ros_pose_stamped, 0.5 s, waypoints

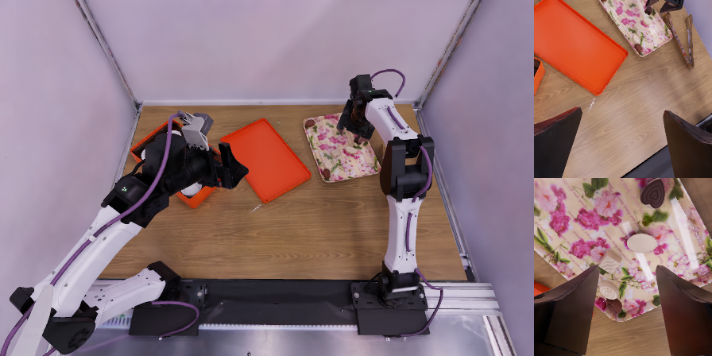R 515 -257 99, 44 -13 -89, -41 -91 -7, 60. L 234 118 323, 71 -57 -41, -45 -82 37, 86. Camera -192 11 952, 53 2 -85, 1 -100 -2
right_pose: {position: {x: 0.5146, y: -0.2568, z: 0.0991}, orientation: {x: 0.949, y: -0.213, z: 0.233, w: 0.014}}
right_gripper: {position: 0.0603}
left_pose: {position: {x: 0.2344, y: 0.1179, z: 0.3230}, orientation: {x: 0.831, y: -0.110, z: 0.466, w: 0.283}}
left_gripper: {position: 0.0860}

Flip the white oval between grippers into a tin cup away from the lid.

right_pose: {position: {x: 0.5156, y: -0.2692, z: 0.0686}, orientation: {x: 0.945, y: -0.236, z: 0.219, w: 0.054}}
right_gripper: {position: 0.0604}
